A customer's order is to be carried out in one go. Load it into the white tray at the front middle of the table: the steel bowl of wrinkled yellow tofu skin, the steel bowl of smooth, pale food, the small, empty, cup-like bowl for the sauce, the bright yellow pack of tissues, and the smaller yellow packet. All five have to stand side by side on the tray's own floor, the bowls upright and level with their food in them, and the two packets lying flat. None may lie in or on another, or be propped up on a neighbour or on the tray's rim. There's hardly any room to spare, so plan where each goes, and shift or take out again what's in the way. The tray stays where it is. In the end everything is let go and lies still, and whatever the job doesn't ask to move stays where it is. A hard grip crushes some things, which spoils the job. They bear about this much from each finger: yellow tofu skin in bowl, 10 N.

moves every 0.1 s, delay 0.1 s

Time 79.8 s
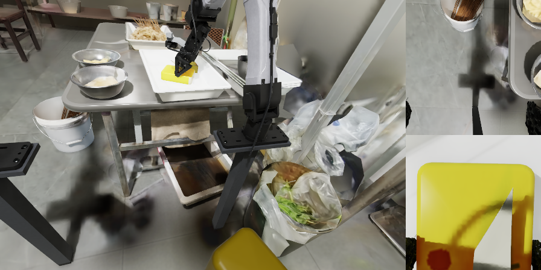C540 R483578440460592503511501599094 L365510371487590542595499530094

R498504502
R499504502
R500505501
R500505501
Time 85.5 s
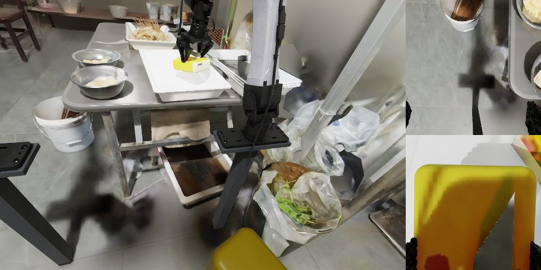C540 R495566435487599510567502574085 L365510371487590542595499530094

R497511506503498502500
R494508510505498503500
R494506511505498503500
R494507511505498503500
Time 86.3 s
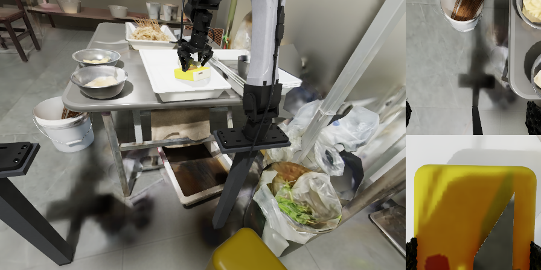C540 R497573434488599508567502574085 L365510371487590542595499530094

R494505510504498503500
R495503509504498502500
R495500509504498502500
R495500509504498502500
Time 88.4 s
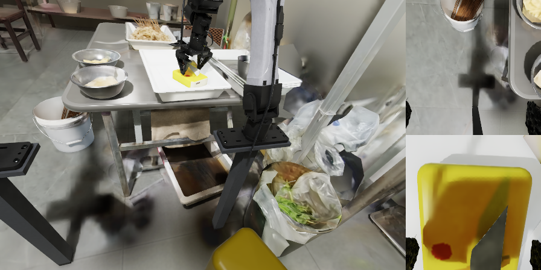C540 R495575436486598512566501575094 L365510371487590542595499530094

hold
hold
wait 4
R497483504504500502500
R494464510509500505500
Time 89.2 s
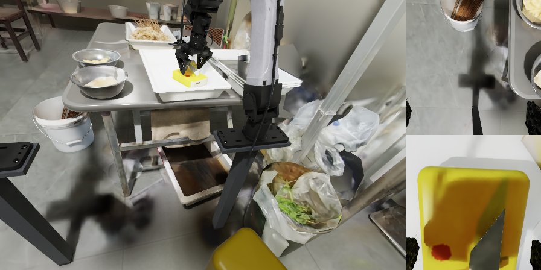C540 R495574437486598512566500575094 L365510371487590542595499530094

R491453508510494504500
R489445503511489502500
R482444496511483499500
R475449489510478497500
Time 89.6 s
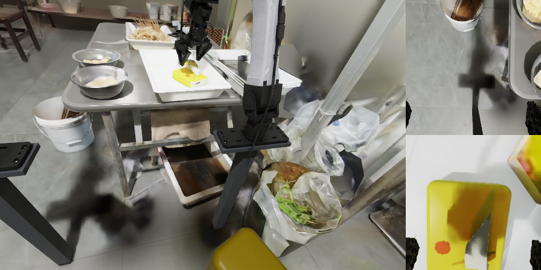C540 R492565440483597517562497578094 L365510371487590542595499530094

R468459484510475495500
R467466484509475494500
R468472486510475493500
R467477489510476493500
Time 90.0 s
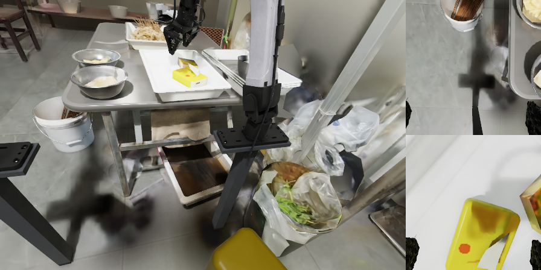C540 R482556436479596519543492590094 L365510371487590542595499530094

R465486491510476493500
R464494491509476492500
R463499493509476493500
R462499494510475494500
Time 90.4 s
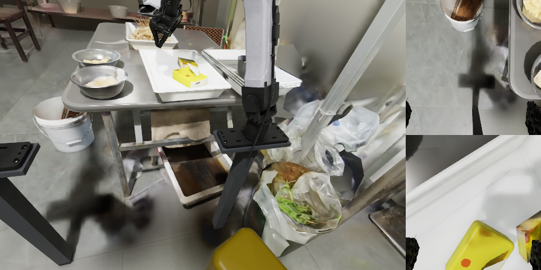C540 R467549432477595521516482597094 L365510371487590542595499530094

R475498497508483496500
R473496498509483497500
R469494499510481498500
R474495500509485499500
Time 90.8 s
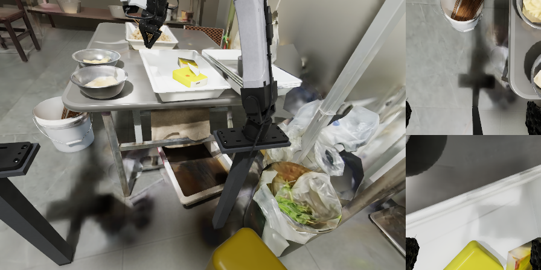C540 R458549429475594521497478597094 L365510371487590542595499530094

R469497498509483499500
R465498499510481500500
R470498502509485501500
R467501501510483502500
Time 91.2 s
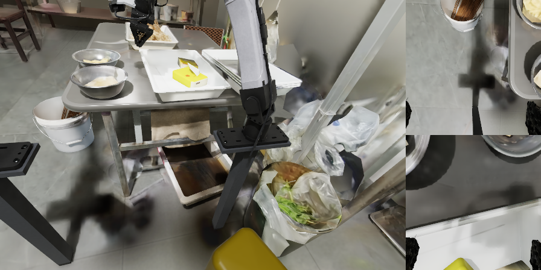C540 R447548428471593522478471593094 L365510371487590542595499530094

R461501503511481504500
R464498505510485505500
R458501505510482506500
R455504504510480508500
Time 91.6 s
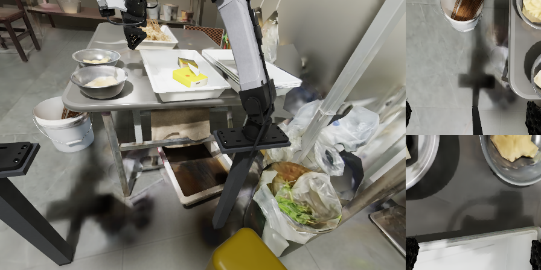C540 R440551427468592522463467587094 L365510371487590542595499530094

R449510506510476510500
R450515505510475510500
R459510505509480509500
R464507506508483509500
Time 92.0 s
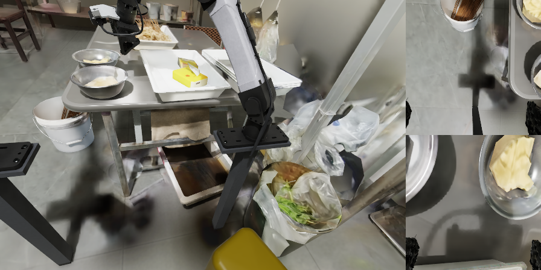C540 R430557428461590519448462576094 L365510371487590542595499530094

R467502506508484510500
R468502507507485510500
R474502506506488509500
R479503505505491508500
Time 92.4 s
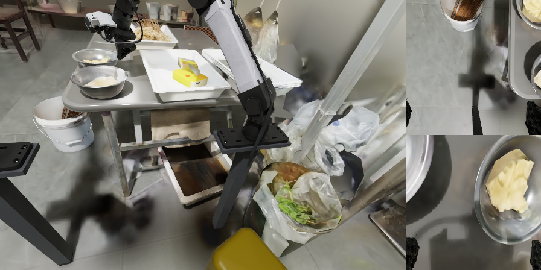C540 R424561429456588516439457567094 L365510371487590542595499530094

R484503504504494507500
R487504503503495506500
R490509502502496504500
R493513501501496502500
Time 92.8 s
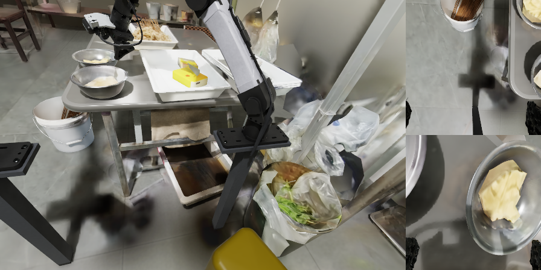C540 R421561429452586515437454562094 L365510371487590542595499530094

R494516501500496502500
R495516500500497502500
R494512500501497502500
R494509500501498502500
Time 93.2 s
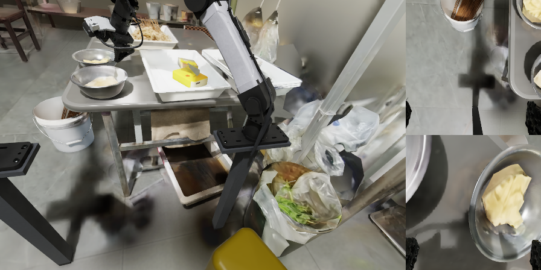C540 R421564429452587513435454560094 L365510371487590542595499530094

R494506502501499503500
R494506502501499503500
R494506502501499503500
R494506501501499503500
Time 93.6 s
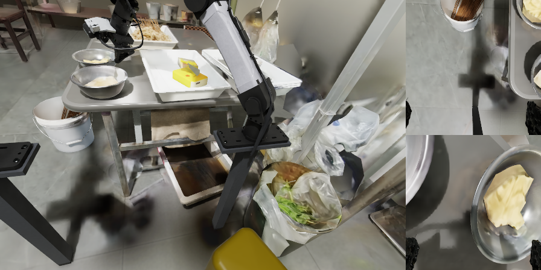C540 R421564429452587513434454560094 L365510371487590542595499530094

R495505501
R496503501
R497501502
hold
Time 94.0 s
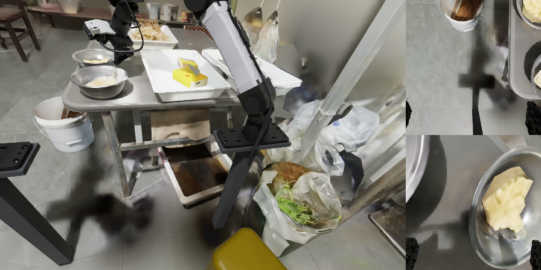C540 R420566429450585513435452559094 L365510371487590542595499530094

hold
hold
R501501499
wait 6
R500503500500500499460
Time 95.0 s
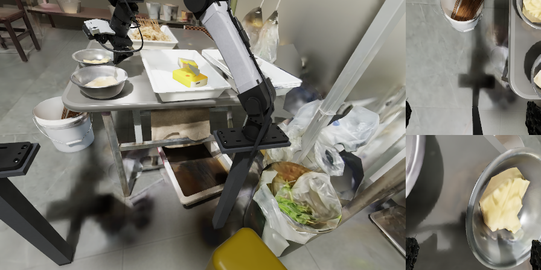C540 R419565429449585514435452559094 L365510371487590542595499530094

R498505500500500499460
R497506500500500500460
R497504501500500500477
R495500502500500501486
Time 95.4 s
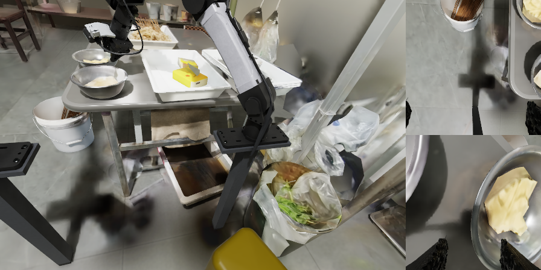C540 R419568429450586513435453559046 L365510371487590542595499530094

R494499502
R491503504
R487504506502500503500
R486499506502500504500
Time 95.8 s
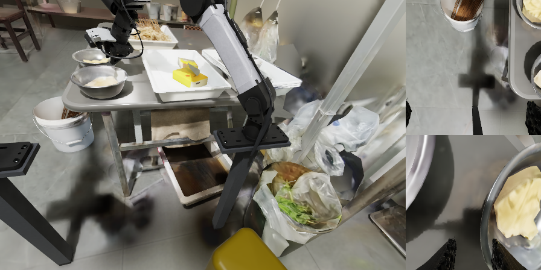C540 R419572429452587511433456560032 L365510371487590542595499530094

R485497507503500505500
R484494507503500505500
R484496507503500505500
R485497506502500504500
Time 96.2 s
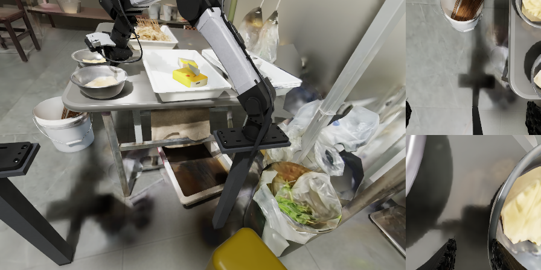C540 R418576430452587511434455560032 L365510371487590542595499530094

R487498505502500504500
R487496506502500504500
R486492506503500504500
R485491506503500505500
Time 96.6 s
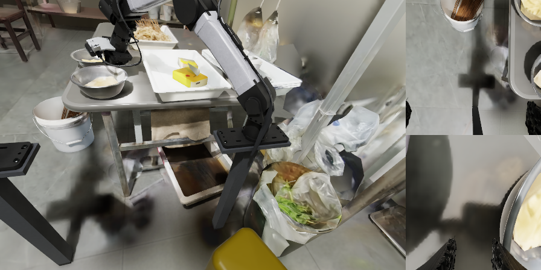C540 R417579431453587511433456560032 L365510371487590542595499530094

R486492505503500505500
R488490504503500504500
R488488504503500504500
R488487504503500504500
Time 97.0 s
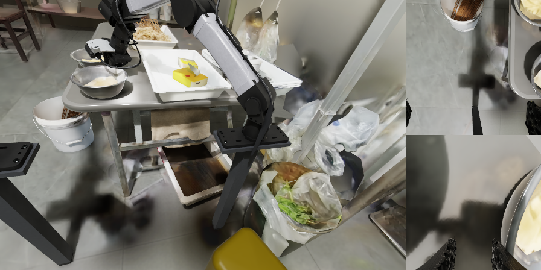C540 R416581431452587511433456560032 L365510371487590542595499530094

R489486503502500504500
R490486503502500504500
R490486502502500504500
R492489501502500503500
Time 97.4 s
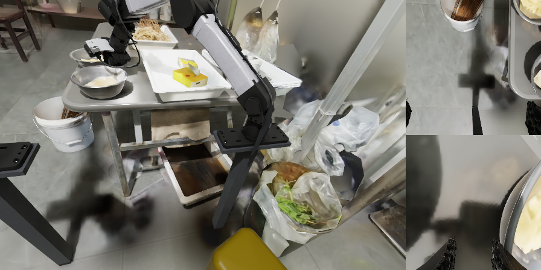C540 R415580432451586512434454560032 L365510371487590542595499530094

R494492500
R496495500
R498496500
R499498501
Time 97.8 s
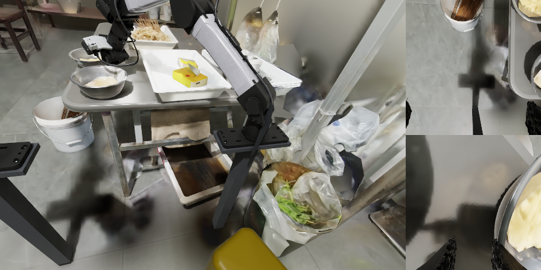C540 R413579432450586513434453559032 L365510371487590542595499530094

R499498501
R500498501
R500498501
R500498501
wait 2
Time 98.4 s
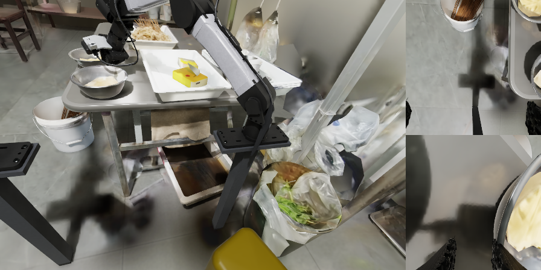C540 R413578432449585513435452559032 L365510371487590542595499530094

hold
R497491503501500502516
R493483506503500504516
R490479508504500505509
R488476509504500506500
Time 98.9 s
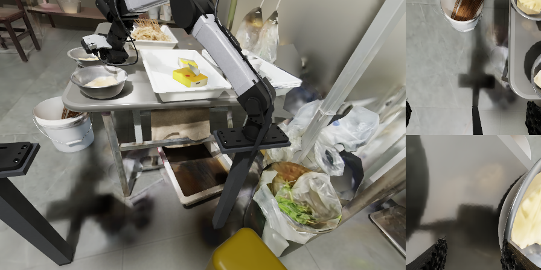C540 R413578432449585513435452559047 L365510371487590542595499530094

R488477508504500506500
R490482507504500504500
R492489506503500503500
R493492505502500502500
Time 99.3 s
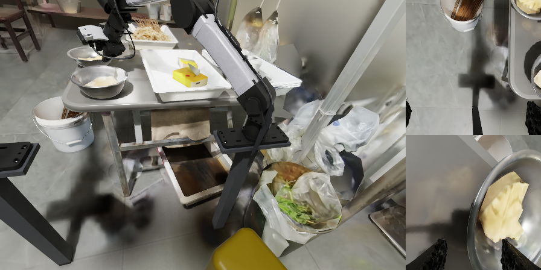C540 R409570435443580517439444556047 L365510371487590542595499530094

R497502502
R500511500499500498500
R503518498498500496500
R504520497498500495500
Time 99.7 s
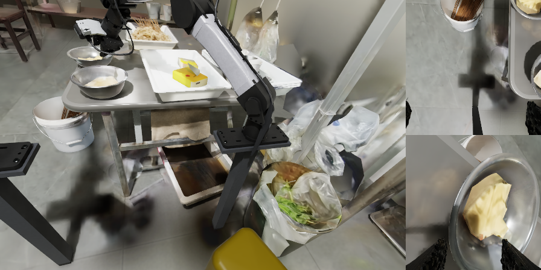C540 R407566436441578519440442555047 L365510371487590542595499530094

R505521496498500495500
R505520497498500496500
R505519497498500496500
R505519497498500496500
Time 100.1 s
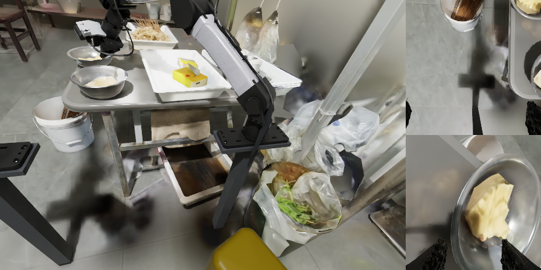C540 R407567436441579518440442555047 L365510371487590542595499530094

R504517498498500496500
R504517498498500496500
R504516498498500496500
R504515498498500496500
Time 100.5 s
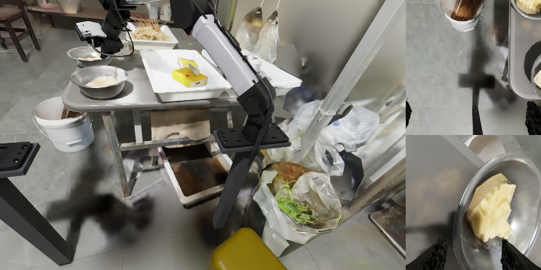C540 R407568436441579518440442556047 L365510371487590542595499530094

R504512498499500497500
R504506498
R503503498
R502500499
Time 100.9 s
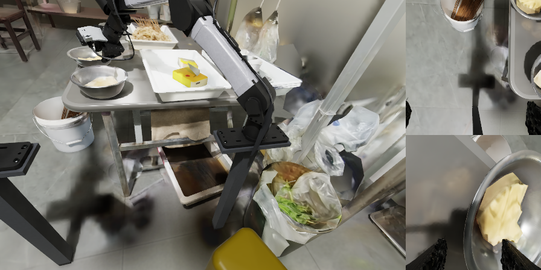C540 R408572435443580517439445556047 L365510371487590542595499530094

R502499499
R502499500
R502499500
R501497500
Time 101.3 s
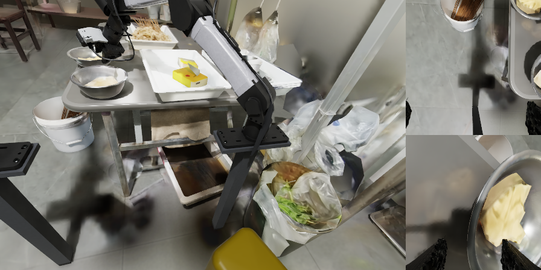C540 R408572435444581517438445557047 L365510371487590542595499530094

R501497500
R501497500
R501497500
R500496500
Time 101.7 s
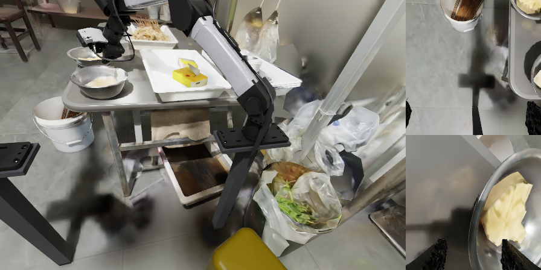C540 R408573435444581517438445557047 L365510371487590542595499530094

R500496500
R500496500
R498501502
R496505503
R495508504501500502500
R494508505
R493511505
R492513506502500502500
R491515507502500503500
R490517508502500503500
R490519507502500503500
R492519506
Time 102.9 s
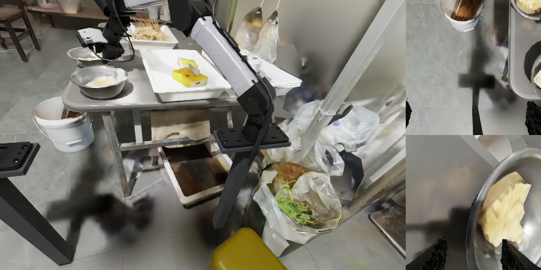C540 R408573436443580518439445556047 L365510371487590542595499530094

R493516506
R494514505
R494514505
R495514505
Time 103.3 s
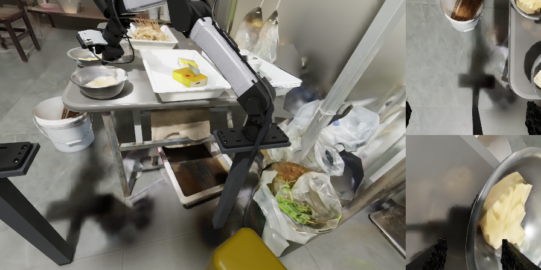C540 R407574436443580518439444556047 L365510371487590542595499530094

R495515504
R496513503
R497508502
R498502502
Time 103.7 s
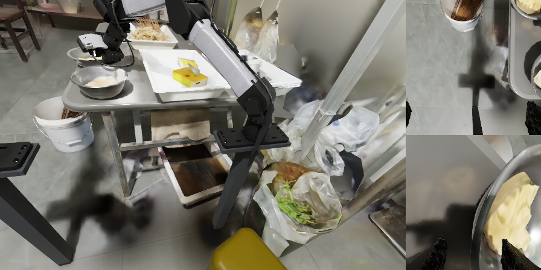C540 R406578437442580518439443556047 L365510371487590542595499530094

R499498501
R499497501
hold
hold
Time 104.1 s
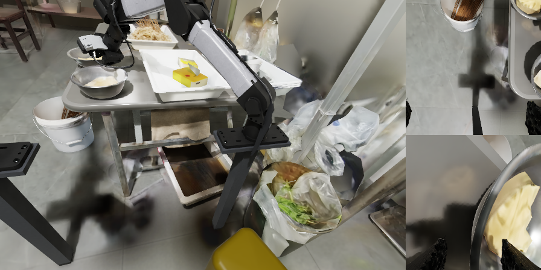C540 R406578437442579519440442555047 L365510371487590542595499530094

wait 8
R500498500500500500495
R500498500500500500495
R500499500500500500495
R500499500500500500495
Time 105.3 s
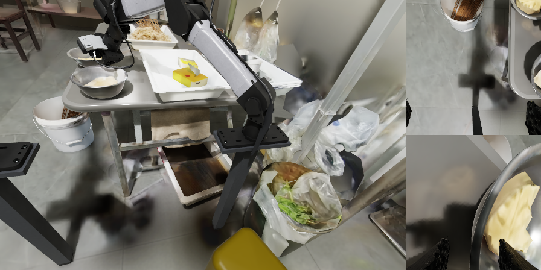C540 R406578437442579519440442555043 L365510371487590542595499530094

R500498500500500500495
R500499500500500500495
R501499500500500499495
R501500499500500499495
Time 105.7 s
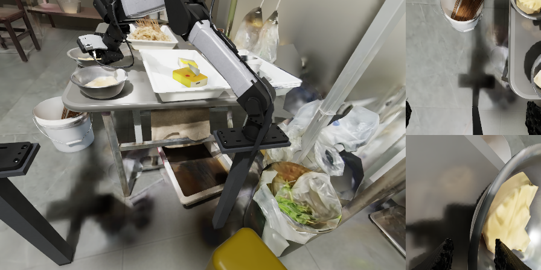C540 R406578437442579519440442555036 L365510371487590542595499530094

R501500499500500499495
R501502499500500499495
R501502499500500499495
R501502500500500499495
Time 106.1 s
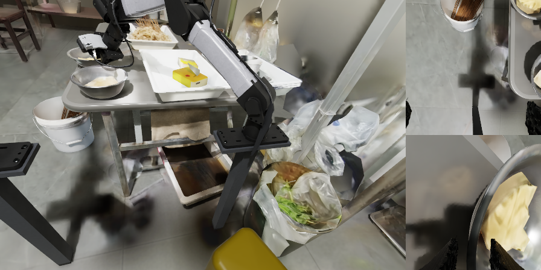C540 R406577437442579519440442555029 L365510371487590542595499530094

R501501500500500500495
R500501500500500500495
R500501500500500500495
R500501500500500500495
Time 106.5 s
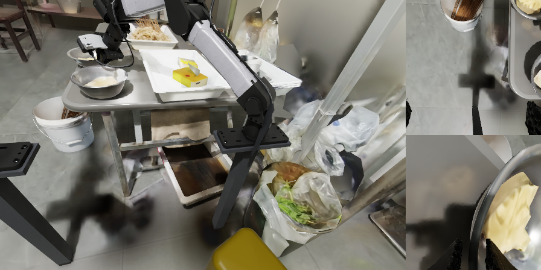C540 R406578437442579519440443556021 L365510371487590542595499530094

R500501500500500500495
R500501500500500500495
R500501500500500500495
R500501500500500500495
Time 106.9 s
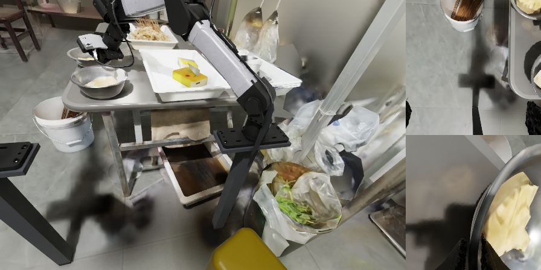C540 R406578437442579519440443556015 L365510371487590542595499530094

R500501500500500500495
R500501500500500500495
R500501500500500500495
hold
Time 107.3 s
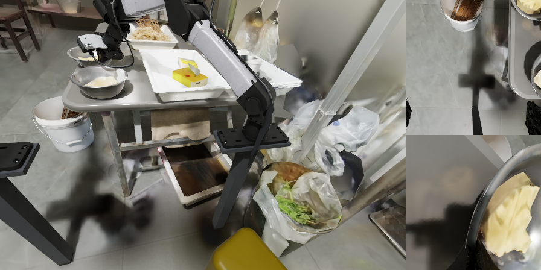C540 R406578437442579519440443555005 L365510371487590542595499530094

hold
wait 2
R499499501501500501508
hold
hold
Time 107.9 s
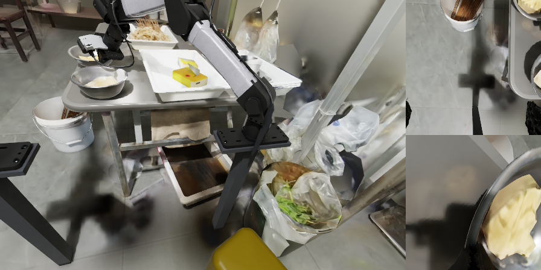C540 R406578437443580518439443556003 L365510371487590542595499530094

hold
hold
hold
hold
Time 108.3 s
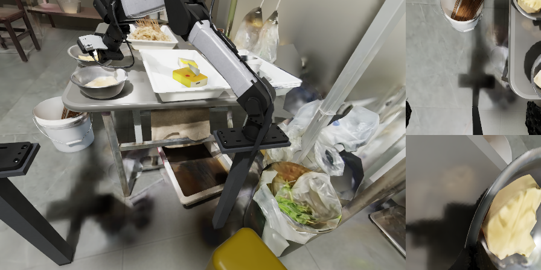C540 R406578437442579519440442555003 L365510371487590542595499530094

hold
R501499499
R498476501502500503500
R494453504504500507500
R493434505506500509500
R492416506508500512500
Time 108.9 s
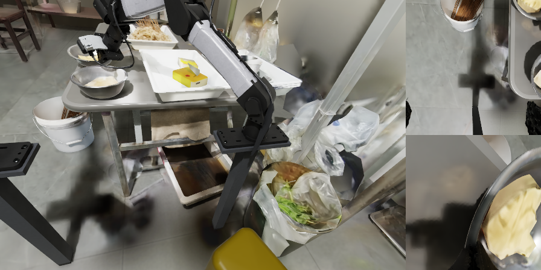C540 R405578437442579519440442555003 L365510371487590542595499530094

R491417506508500512500
R489420507509500513500
R489429508508500512500
R493426506507504510500
